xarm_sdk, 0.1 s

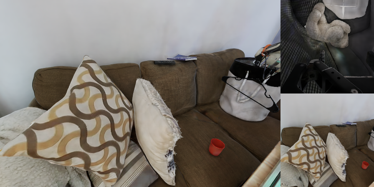R 477 -633 271, 15 7 -99, -62 78 -4, 74. Camera 138 671 791, 69 -45 -56, -51 -86 6
arm.set_servo_cartesian([477.1, -632.5, 271.0, -177.8, 9.6, -141.4])
arm.set_gripper_position(714)

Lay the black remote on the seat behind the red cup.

arm.set_servo_cartesian([472.5, -633.0, 298.1, -178.1, 8.7, -140.9])
arm.set_gripper_position(716)
